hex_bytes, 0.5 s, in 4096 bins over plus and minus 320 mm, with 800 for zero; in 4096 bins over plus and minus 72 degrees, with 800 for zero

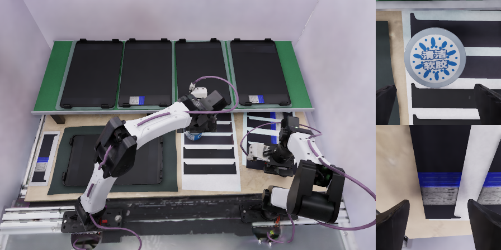R 388 940 362, 1 100 1, 13 -1 99, 66. L 54 866 483, -1 86 51, 100 0 3, 89. Camera 963, 3 87 50, 100 -3 0

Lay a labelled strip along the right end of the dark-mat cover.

8037DC8408598068064038297FE8C98047FE800002
